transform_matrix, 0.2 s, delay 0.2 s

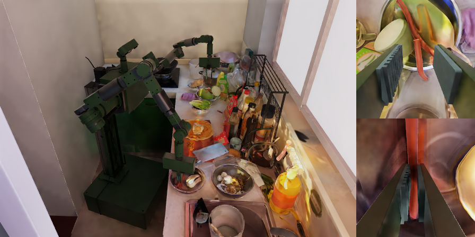R 469 -355 28, 1 0 -100, 100 6 1, 7. L 372 586 165, 12 -30 -95, -99 -12 -8, 32. Camera 787 -1241 1052, -28 77 -56, 94 34 0
right matrix: -0.062 0.998 0.010 0.469 0.998 0.062 -0.003 -0.355 -0.004 0.010 -1.000 0.028; gripper: 0.007
left matrix: 0.086 -0.990 0.116 0.372 -0.948 -0.117 -0.296 0.586 0.307 -0.084 -0.948 0.165; gripper: 0.032

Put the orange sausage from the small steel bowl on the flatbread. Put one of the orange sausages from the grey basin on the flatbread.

right matrix: -0.062 0.998 0.011 0.469 0.998 0.062 -0.003 -0.355 -0.004 0.011 -1.000 0.028; gripper: 0.000
left matrix: 0.100 -0.983 0.157 0.362 -0.923 -0.151 -0.355 0.628 0.373 -0.109 -0.922 0.118; gripper: 0.034
